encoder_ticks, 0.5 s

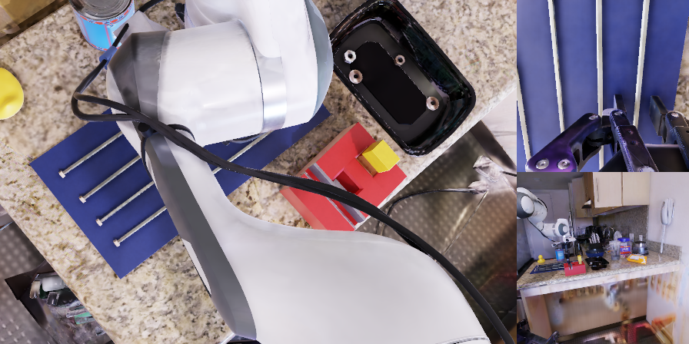R joints 7 28 5 -93 -3 121 65, 668 130 19, -1 -1 -100, 80 60 -1, 30. Camera 455 200 708, 10 -19 -98, -2 -98 19
2125,2362,2107,993,2011,3422,2789,30

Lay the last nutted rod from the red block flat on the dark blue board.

2122,2317,2110,1089,2022,3282,2781,30
